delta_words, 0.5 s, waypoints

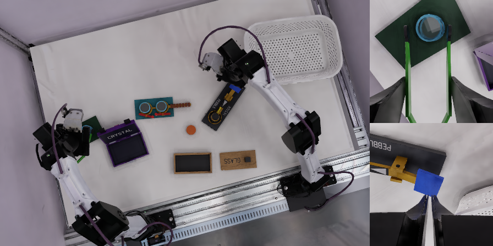R 184 1222 258, -16 99 6, 34 0 94, 0. L -372 1238 36, 2 94 35, 100 1 -10, 57. Camera 1322, 0 100 9, 100 0 0

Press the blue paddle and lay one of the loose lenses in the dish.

R right 0 L left 1 down 9 away 2 tipnear 1 tipright 1 close 4
